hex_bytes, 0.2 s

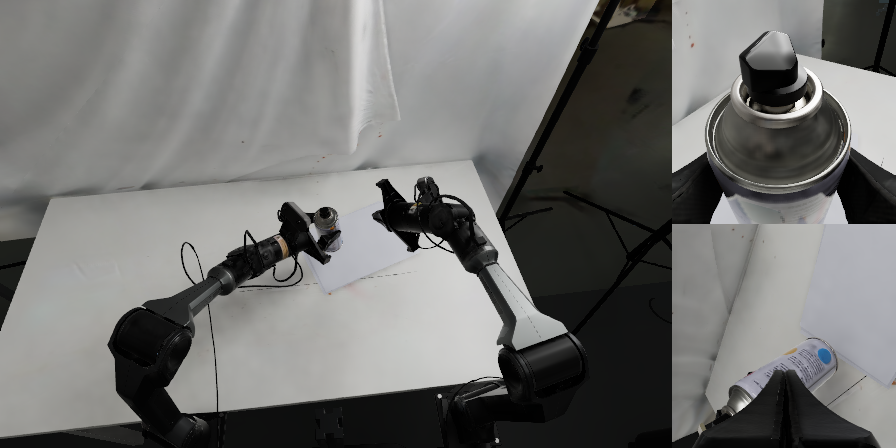R 84 699 498, -49 69 54, 43 73 -53, 0. L -36 764 515, 71 33 62, 65 3 -76, 60. Camera 975, -1 83 56, 100 2 0

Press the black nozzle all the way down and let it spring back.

81E89D7137FE82581BBFD70273670E8A97C7799CF2
